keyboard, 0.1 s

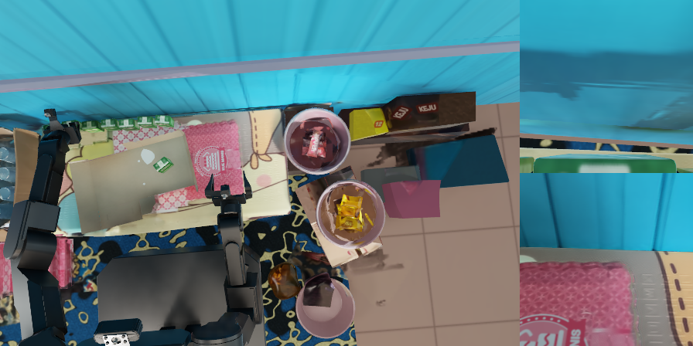R -109 1206 97, -8 34 94, 100 -3 9, 99. L -687 1311 288, -9 78 62, 99 0 14, 47. Camera 1377, -1 100 9, 100 1 0

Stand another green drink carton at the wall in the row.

L> x6
